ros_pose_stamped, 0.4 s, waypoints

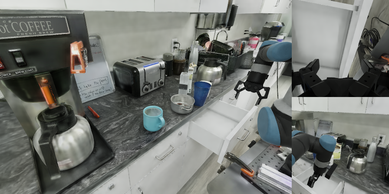R 325 -153 27, -6 29 -95, -95 -32 -4, 85. Camera 47 639 425, 75 -44 -49, -52 -85 -2
pose: {position: {x: 0.3250, y: -0.1532, z: 0.0266}, orientation: {x: -0.806, y: 0.573, z: 0.110, w: 0.103}}
gripper: {position: 0.0849}

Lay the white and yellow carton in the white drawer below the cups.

pose: {position: {x: 0.4360, y: -0.0723, z: 0.1401}, orientation: {x: -0.855, y: 0.516, z: -0.055, w: 0.002}}
